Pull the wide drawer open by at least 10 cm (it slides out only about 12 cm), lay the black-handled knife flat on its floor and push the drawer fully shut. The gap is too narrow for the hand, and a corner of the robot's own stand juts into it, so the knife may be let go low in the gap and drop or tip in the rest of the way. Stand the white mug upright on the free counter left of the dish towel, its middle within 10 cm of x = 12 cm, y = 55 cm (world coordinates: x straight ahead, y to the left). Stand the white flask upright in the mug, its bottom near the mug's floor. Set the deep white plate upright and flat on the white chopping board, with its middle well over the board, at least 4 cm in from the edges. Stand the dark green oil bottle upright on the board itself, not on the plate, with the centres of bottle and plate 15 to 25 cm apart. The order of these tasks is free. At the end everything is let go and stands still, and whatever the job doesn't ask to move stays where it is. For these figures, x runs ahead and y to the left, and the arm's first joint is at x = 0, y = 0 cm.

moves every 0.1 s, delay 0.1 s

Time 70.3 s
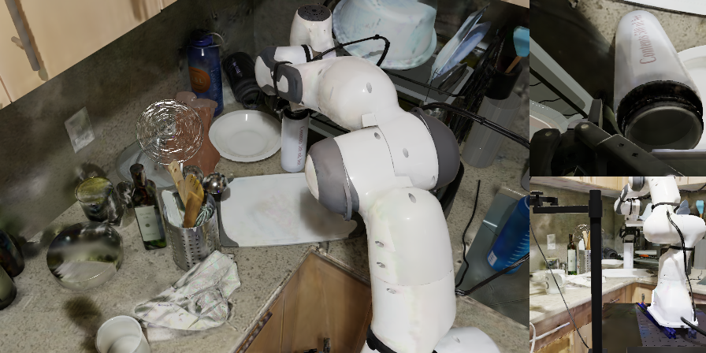C547 R523719506496598521403501474088e544630376

R499507503e504501502
R499502502
hold
R501500502
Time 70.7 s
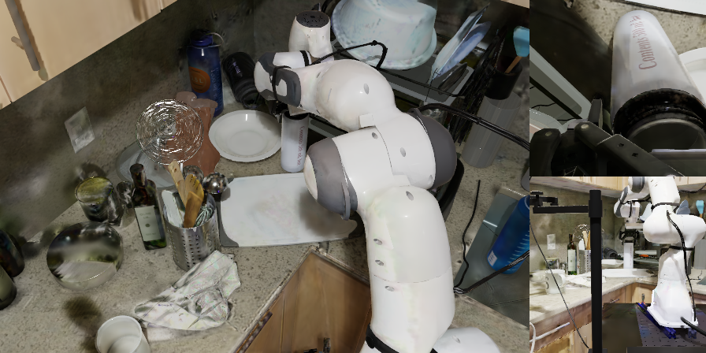C547 R523722507495598521404501474088e544631378

hold
hold
R500501498
R500501498500499500460
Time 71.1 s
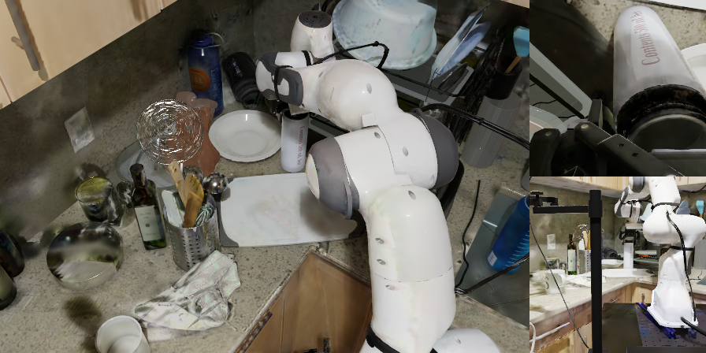C547 R523722507494597522403500474088e545631378

R500501498500499500460
R500500498500499500460
R501499498500499500460
R501499498500499500460
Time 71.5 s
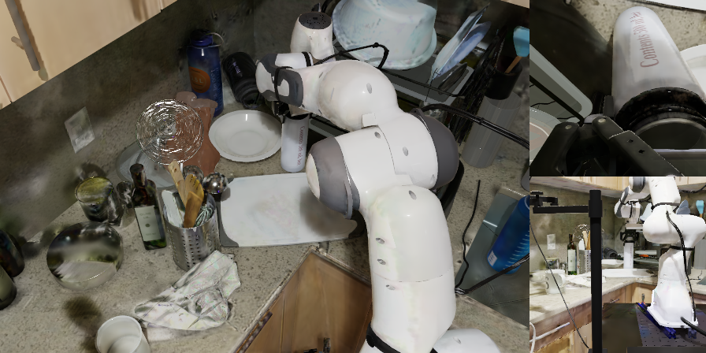C547 R523723507494597522403500474070e545631378

R501499498500500500460
R501499498500500500460
R500499499
hold
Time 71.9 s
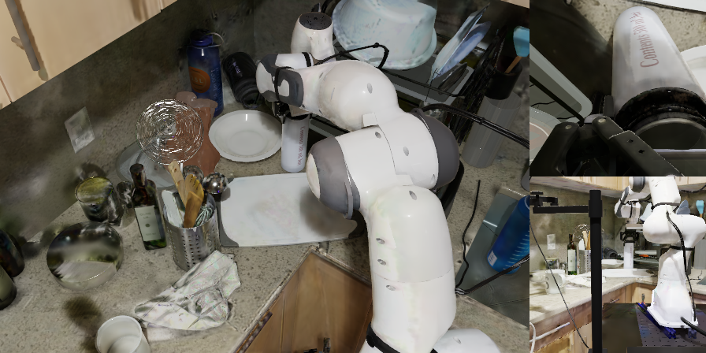C547 R523723507494597522404500473070e545631378

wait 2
R500490499
R501482498
R501473497
R502467496
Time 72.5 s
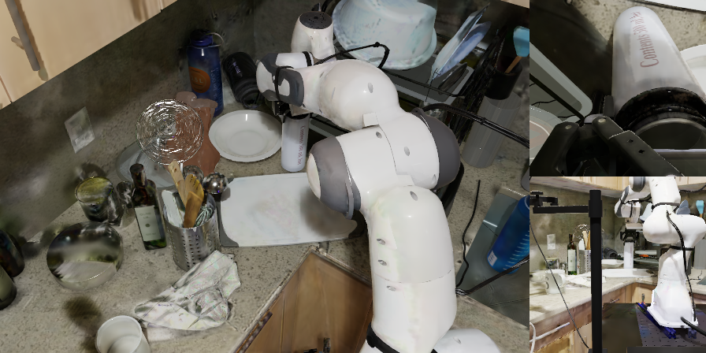C547 R523721507494597523404500473070e545630377

R502473495
R503482495
R503490497
R503496498
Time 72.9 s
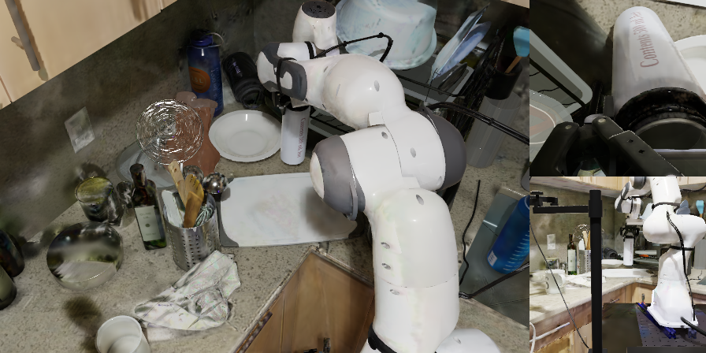C547 R523714506493597523404499473070e546628375

R503498498
R503498498
R503497500
R502496501
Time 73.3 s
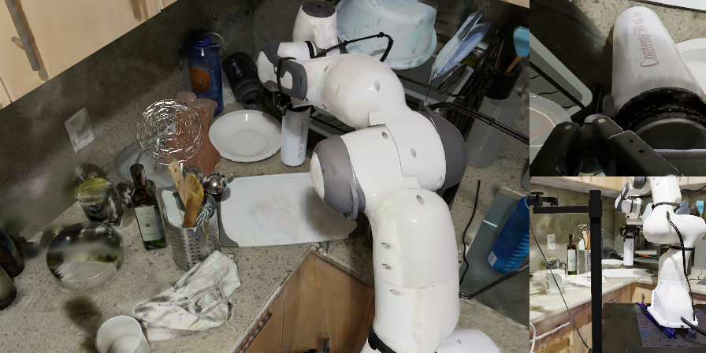C547 R523715506493597522404499473070e546628375

R501496502
R500497503
R499498502
R499500502
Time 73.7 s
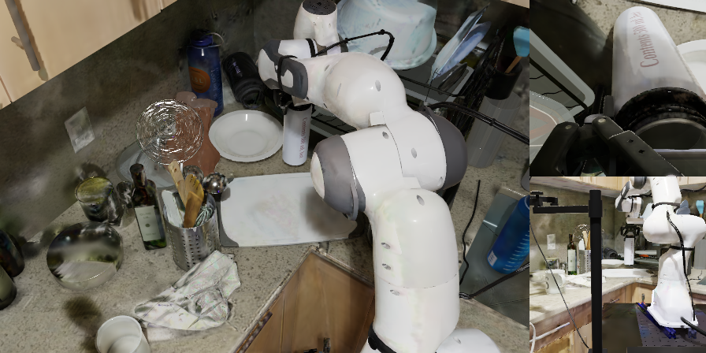C547 R524713506494597522404500473070e546627375

R499501501
R499502501
R499502501
R499502501
R500502501
R500502501
R500502501
hold
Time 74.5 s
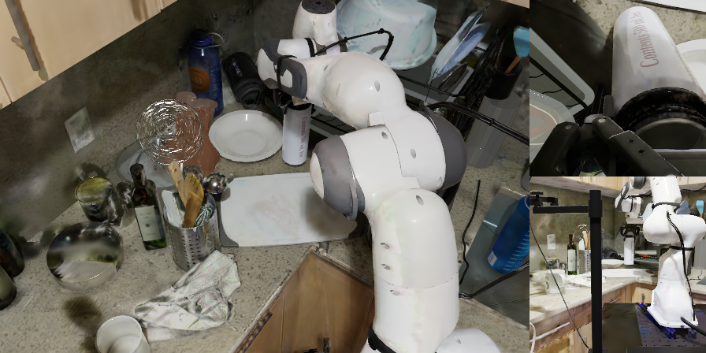C547 R523713506494597522404500473070e546628375

hold
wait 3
R500490491
R501482479
R500478465500498500490
